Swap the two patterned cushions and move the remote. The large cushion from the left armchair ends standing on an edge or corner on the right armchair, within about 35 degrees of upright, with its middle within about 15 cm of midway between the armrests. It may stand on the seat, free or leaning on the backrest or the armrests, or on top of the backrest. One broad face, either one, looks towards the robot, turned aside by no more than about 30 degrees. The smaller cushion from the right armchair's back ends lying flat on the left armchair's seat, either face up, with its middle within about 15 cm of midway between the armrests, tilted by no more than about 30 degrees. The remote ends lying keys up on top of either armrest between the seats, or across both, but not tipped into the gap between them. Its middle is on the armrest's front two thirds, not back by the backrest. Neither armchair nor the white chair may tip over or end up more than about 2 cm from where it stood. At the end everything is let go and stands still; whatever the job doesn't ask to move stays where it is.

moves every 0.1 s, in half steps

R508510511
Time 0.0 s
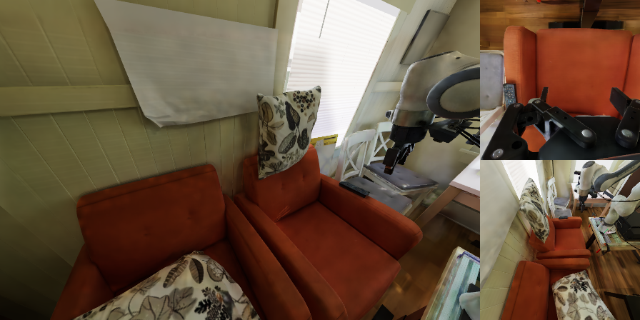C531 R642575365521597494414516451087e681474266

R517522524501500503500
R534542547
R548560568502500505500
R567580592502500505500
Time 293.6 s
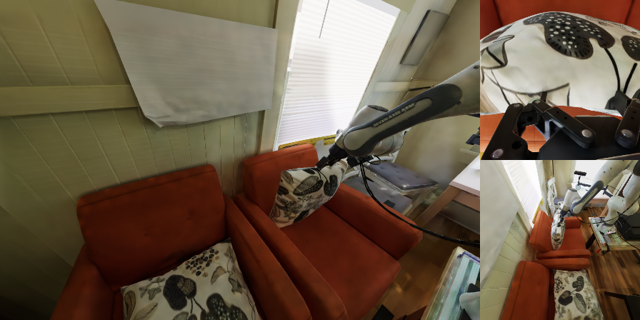C531 R608608413487595527411501454087e649481306

R504500493
R503502495
R502502496
hold
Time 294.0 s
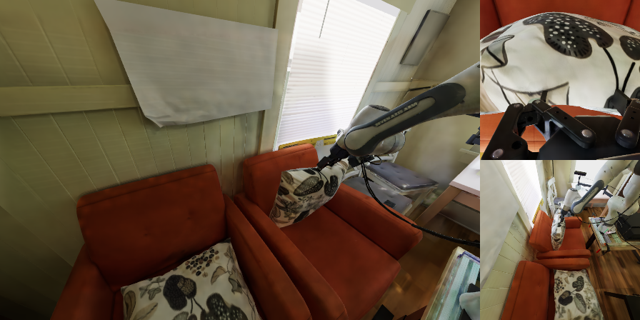C531 R608608412486595527411500454087e650480306

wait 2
R497502505
R494502511
R492502516
R491502518
R488502523
R485504528
R485504533
R485506533
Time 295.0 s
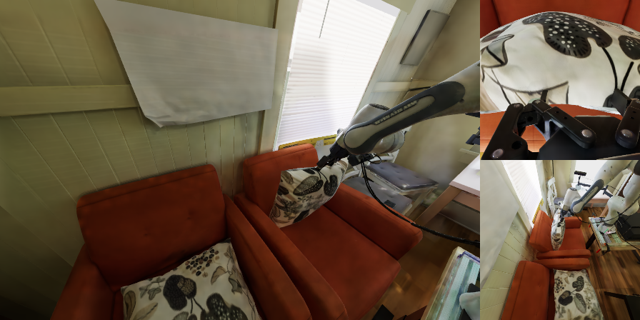C531 R608607413485595527412499453087e650480306

R483510536
R482512538
R480516542
R481518540
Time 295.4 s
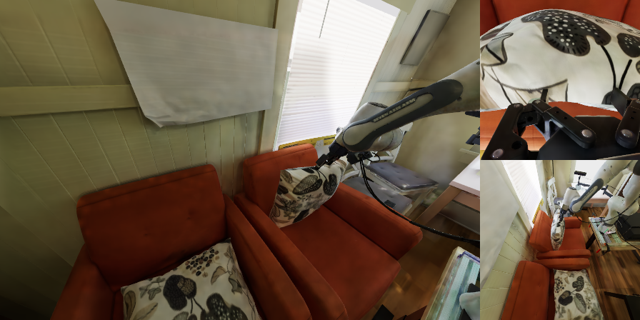C531 R607606414484595526412498453087e650481306

R481520540
R480520542
R480522542
R481522540
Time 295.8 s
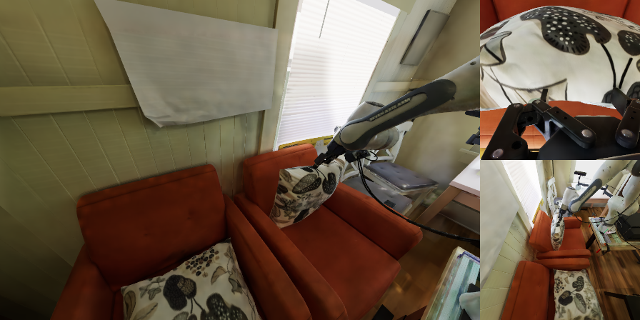C531 R606606417484595527412499453087e649482307

R481524540
R481524540
R479526541502500496500
R480526537
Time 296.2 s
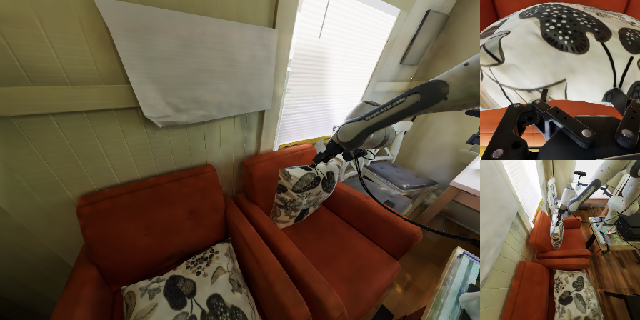C531 R605606419484595527412499453087e647483308

R480528537
R480528537
R478528538501502498500
R479530536
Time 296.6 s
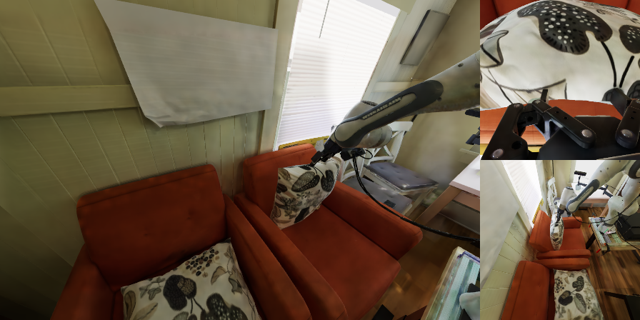C531 R604605421484595528412499453087e646483310

R479530536
R479532536502500496500
R480532539
R481534535
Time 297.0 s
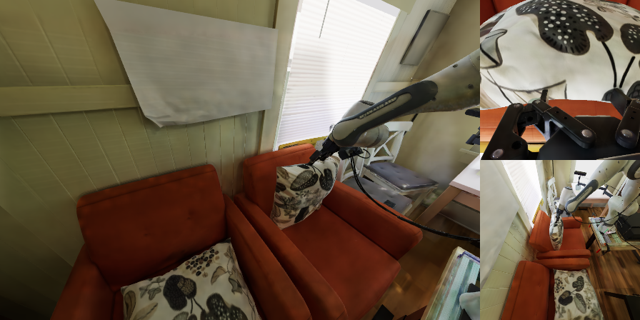C531 R602605423483594528412498453087e645484311

R480534537
R480536537502502496500
R480536539
R481536535
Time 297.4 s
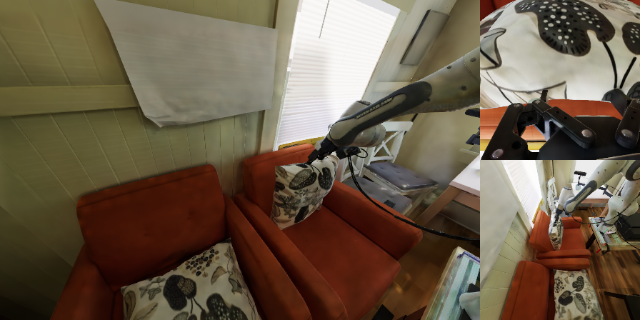C531 R601605426483594529412499453087e644485312

R483538536502500496500
R482538538
R481538540504500497500
R483538536
